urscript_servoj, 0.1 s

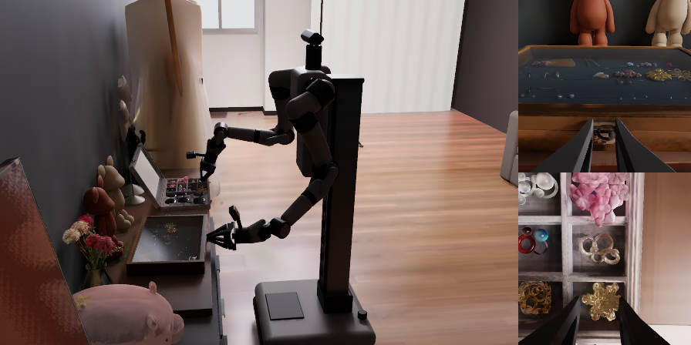R joints 12 18 7 -116 7 78 -10, 468 -286 27, 37 1 -93, 0 -100 -1, 32. L joints 34 3 26 -94 9 -27 -33, 445 327 37, 100 -4 -4, -4 -100 0, 18. Torso joints 628. Base. Camera 441 1913 853, -10 -93 -34, -99 11 0
servoj([0.2167, 0.3211, 0.1289, -2.0241, 0.1160, 1.3641, -0.1784]) # right
rq_move(165) # right
servoj([0.5968, 0.0571, 0.4456, -1.6344, 0.1568, -0.4767, -0.5846]) # left
rq_move(204) # left
set_torso([0.628])
set_base([0.000, 0.000, 0.0000])

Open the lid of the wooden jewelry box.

servoj([0.2140, 0.3299, 0.1352, -2.0186, 0.1205, 1.3572, -0.1881]) # right
rq_move(163) # right
servoj([0.5964, 0.0571, 0.4455, -1.6333, 0.1568, -0.4783, -0.5846]) # left
rq_move(224) # left
set_base([0.000, 0.000, -0.0003])
